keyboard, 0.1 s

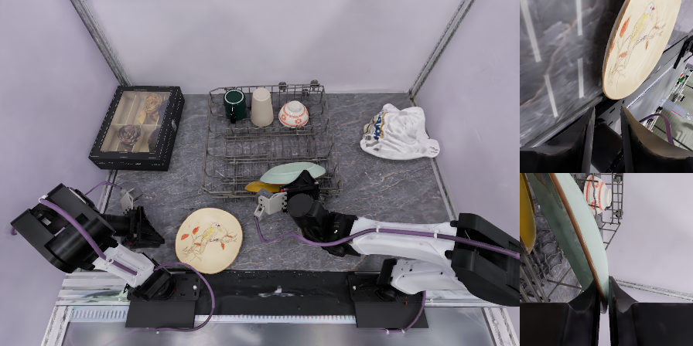R 100 681 378, -22 30 93, 3 -95 31, 6. L -315 787 230, 73 66 14, 66 -75 10, 25. Camera 853, -2 87 49, 100 3 0

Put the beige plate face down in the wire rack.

R> a1 f2 s1 i1 e1 l1 x6
